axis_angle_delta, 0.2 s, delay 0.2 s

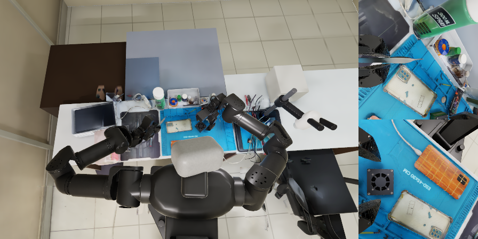R 379 -88 61, -23 24 -94, 74 67 -1, 71. L 368 186 54, 53 -42 -73, -62 -79 0, 11. Camera 13 52 1230, 32 0 -95, 3 -100 1

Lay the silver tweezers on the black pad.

right position: 0.0 0.0 0.0; rotation: 0.93 -0.06 0.35 0.1; gripper: 7.1
left position: -2.7 5.3 -0.6; rotation: 0.02 0.05 1.00 27.3; gripper: 0.0
